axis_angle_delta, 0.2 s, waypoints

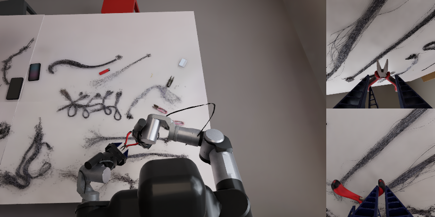R 360 111 88, 11 28 -96, -73 -63 -26, 13. L 342 189 89, 54 -29 -79, 73 63 27, 47. Camera 46 -11 1259, 39 -2 -92, -9 -100 -1

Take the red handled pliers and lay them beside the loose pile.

right position: 0.0 0.0 0.0; gripper: 0.0
left position: 0.6 -0.5 -1.0; rotation: -0.97 0.16 -0.19 0.1; gripper: 2.1
